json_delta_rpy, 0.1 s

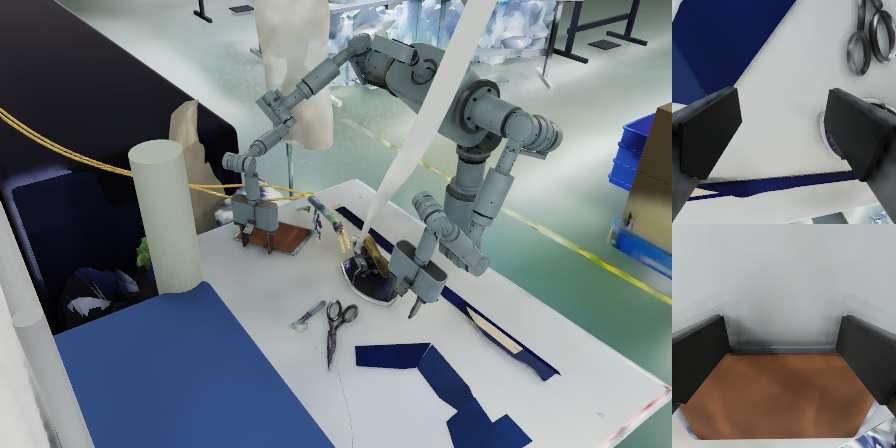R 599 -154 18, -2 -3 -100, 54 -84 1, 88. L 459 422 117, 6 -23 -97, 16 -96 23, 65. Camera 1268 1301 1185, -46 -68 -56, -83 56 0

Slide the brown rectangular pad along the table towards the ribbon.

{"right": {"position": {"x": 7.8, "y": 2.5, "z": -1.0}, "rotation": {"roll": 0.5, "pitch": -1.4, "yaw": -0.4}}, "left": {"position": {"x": 0.8, "y": 0.0, "z": -0.6}, "rotation": {"roll": 0.4, "pitch": -0.2, "yaw": -0.2}, "grip": 0.69}}
